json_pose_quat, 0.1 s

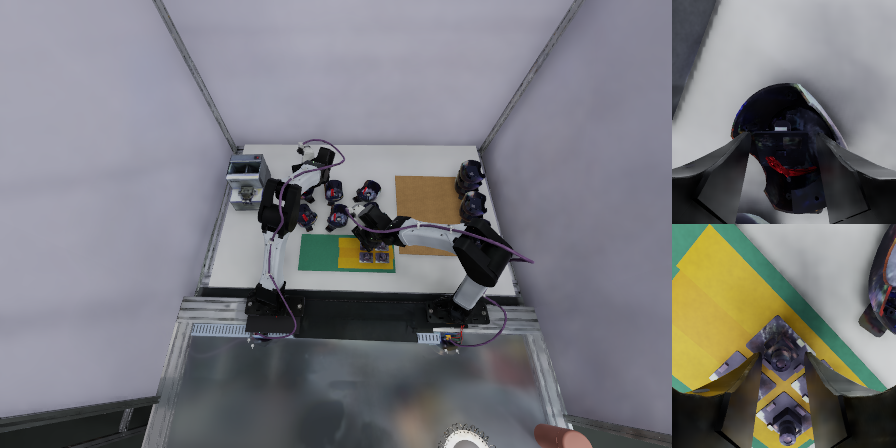R 241 -9 38, 36 37 -85, 72 -70 0, 36. L 490 262 50, 51 58 -64, 50 -80 -33, 53. Camera -182 57 966, 47 5 -88, 4 -100 -3
{"right": {"position": [0.241, -0.009, 0.038], "rotation": [0.105, -0.887, -0.375, -0.249], "gripper": 0.036}, "left": {"position": [0.490, 0.262, 0.050], "rotation": [0.257, -0.887, -0.182, -0.337], "gripper": 0.053}}

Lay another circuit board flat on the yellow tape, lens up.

{"right": {"rotation": [0.105, -0.887, -0.374, -0.249]}, "left": {"position": [0.492, 0.261, 0.051], "rotation": [0.255, -0.887, -0.181, -0.341]}}
